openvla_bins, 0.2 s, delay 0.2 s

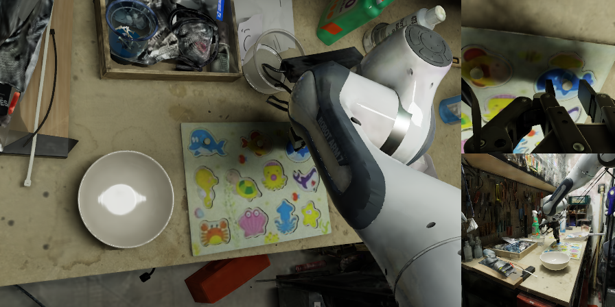R 140 -20 868, -30 33 90, 90 -22 38, 33. Camera 715, 48 -14 -87

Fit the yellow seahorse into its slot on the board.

154 146 134 148 114 97 76
